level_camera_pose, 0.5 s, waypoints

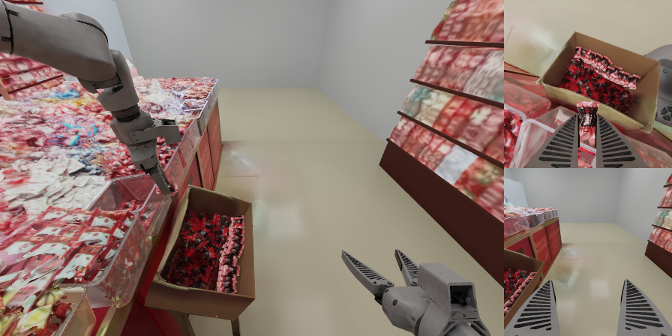R 288 447 293, -1 37 93, 100 -1 2, 119. L -265 391 487, 6 99 15, 40 11 -91, 28. Base. Camera 550, 0 55 83, 100 0 0
R572612323499537593600499502119 L434598372506599515540511409028 B500500500

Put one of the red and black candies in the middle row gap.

L411578370507599514503514401018
